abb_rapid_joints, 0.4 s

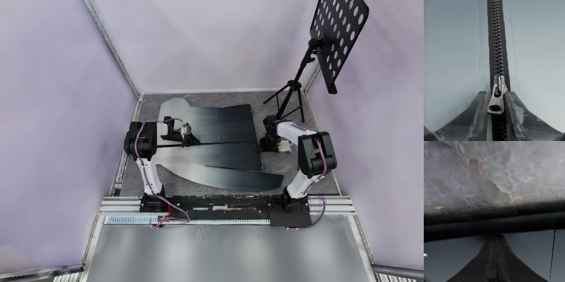R joints 11 99 59 -50 -2 107, 280 -205 27, -2 4 -100, -100 10 2, 0. L joints -3 118 62 -26 75 81, 339 136 37, -1 -97 -25, -100 0 2, 11. Camera -174 23 944, 50 3 -87, 1 -100 -3
T_ROB_R: MoveAbsJ [11.0,99.2,58.6,-49.7,-1.7,107.4], vmax, fine, tool0;
T_ROB_R: g_MoveTo 0.0;
T_ROB_L: MoveAbsJ [-2.5,117.9,62.0,-26.4,75.2,81.4], vmax, fine, tool0;
T_ROB_L: g_MoveTo 11.3;

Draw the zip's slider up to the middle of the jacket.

T_ROB_R: MoveAbsJ [11.6,100.3,57.3,-48.7,0.0,108.5], vmax, fine, tool0;
T_ROB_L: MoveAbsJ [-2.7,117.8,61.8,-25.7,75.3,80.8], vmax, fine, tool0;
T_ROB_L: g_MoveTo 26.3;
